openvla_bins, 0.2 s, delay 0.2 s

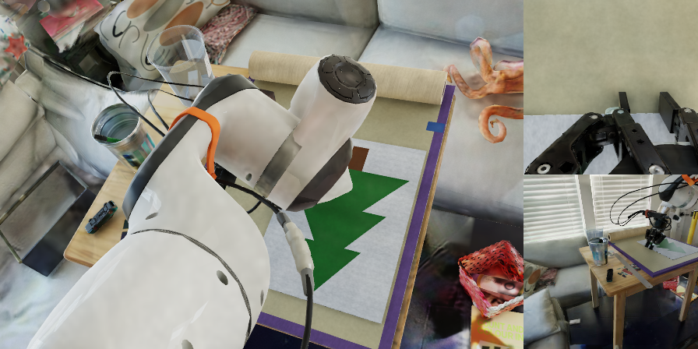R 27 22 829, -19 37 91, 36 -83 42, 35. Camera 724, -22 -52 -82

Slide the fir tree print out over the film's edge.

127 128 128 129 128 128 100
